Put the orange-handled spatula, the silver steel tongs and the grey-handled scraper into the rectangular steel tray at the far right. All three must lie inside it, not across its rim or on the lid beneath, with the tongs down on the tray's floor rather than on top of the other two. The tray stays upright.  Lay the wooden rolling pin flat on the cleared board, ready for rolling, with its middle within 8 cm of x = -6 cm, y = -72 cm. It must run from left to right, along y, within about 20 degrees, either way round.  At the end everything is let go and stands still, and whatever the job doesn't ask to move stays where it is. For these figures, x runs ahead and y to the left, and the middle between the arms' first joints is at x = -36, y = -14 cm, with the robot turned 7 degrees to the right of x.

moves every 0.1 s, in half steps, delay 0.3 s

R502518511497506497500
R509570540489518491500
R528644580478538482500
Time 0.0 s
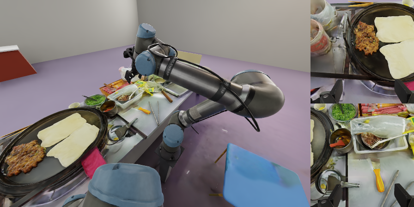C541 R461581401465589530566501575087 L345577262462587532566501575088

R562712606469556477500
R603752609460568474500
R639762590457570476500
R655744557457566479500
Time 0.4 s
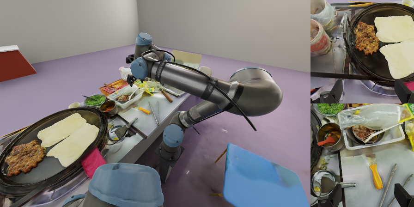C541 R464597410475593526576502564087 L345577262462587532566501575088

R645700524465556485500
R599630503476538492500
R547558498489518497500
R510514499
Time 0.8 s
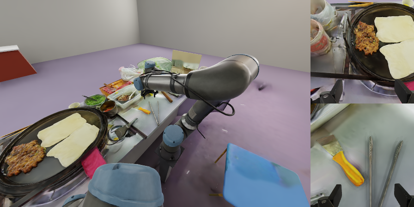C541 R485637424495599510595501531087 L345577262462587532566501575088

hold
hold
hold
R499512501
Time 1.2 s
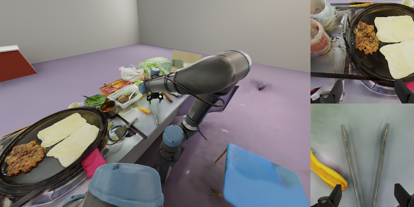C541 R498654424500600499599500515087 L345577262462587532566501575088

R499524501
R500534503500498500500
R500534503
R500534503
R501534501
R501534501500498500500
R501526501
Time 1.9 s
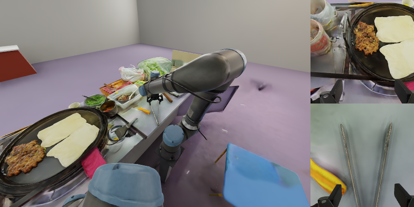C541 R497658425500600499599500516087 L345577262462587532566501575088

R500526500
R501528499
R501534499
R501534499
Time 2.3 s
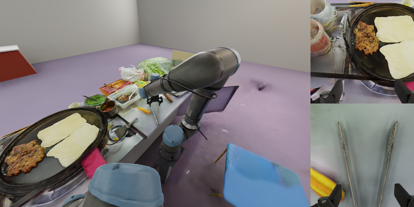C541 R497664425500600500599500517087 L345577262462587532566501575088

R500526500
R501518499
R500512500
R501508499500500500460
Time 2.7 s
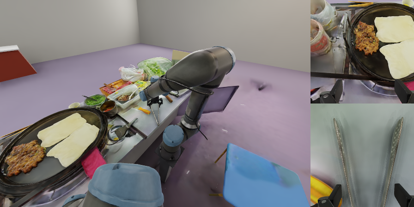C541 R497669425500600500599500517087 L345577262462587532566501575088

R500504500500500500460
R501500499500500500460
R500500500500500500460
R500500500500500500460
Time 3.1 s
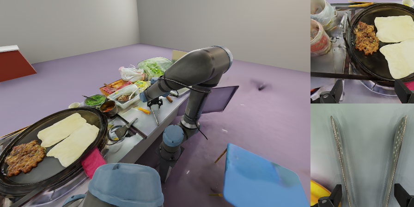C541 R497672425500600499599500517079 L345577262462587532566501575088

R500500500500500500460
R500500500500500500467
R500500500500500500483
R500500500500500500489
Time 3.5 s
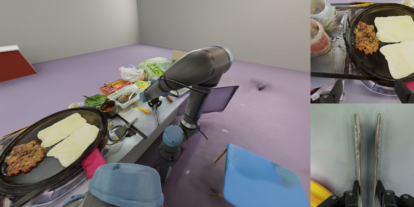C541 R497672425500600499599500517025 L345577262462587532566501575088

R500500500500500500489
R500500500500500500489
hold
hold
